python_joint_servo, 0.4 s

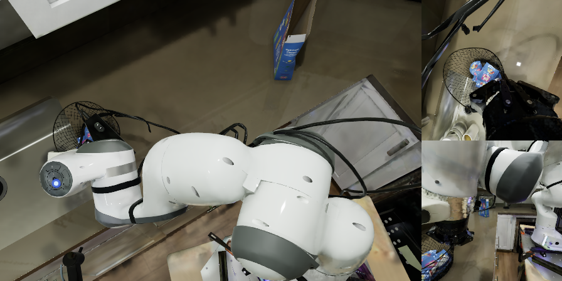R joints 32 11 19 -124 -43 137 -35, 423 412 92, 42 -15 -90, -81 -50 -30, 4. Camera 33 228 1068, 34 -10 -94, -28 -96 0
arm.servo_j([0.560, 0.193, 0.340, -2.172, -0.745, 2.384, -0.612])
arm.gripper.move(0.004)

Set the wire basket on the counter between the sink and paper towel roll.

arm.servo_j([0.535, 0.132, 0.340, -2.184, -0.689, 2.364, -0.675])
arm.gripper.move(0.000)
